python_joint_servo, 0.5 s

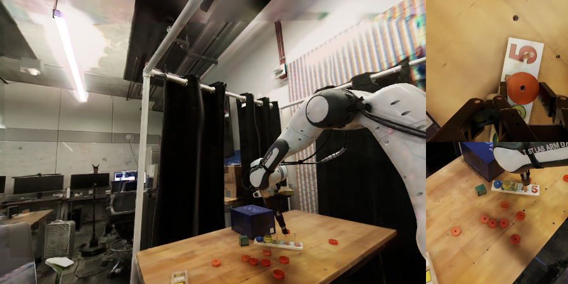R joints -5 20 -2 -108 -16 119 -51, 576 -131 71, -17 -24 -96, -79 61 -2, 36. Camera -84 503 379, 90 -40 14, -40 -92 -5
arm.servo_j([-0.091, 0.348, -0.041, -1.889, -0.284, 2.078, -0.886])
arm.gripper.move(0.036)

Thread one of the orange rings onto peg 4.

arm.servo_j([-0.107, 0.337, -0.026, -1.895, -0.268, 2.066, -0.906])
arm.gripper.move(0.000)
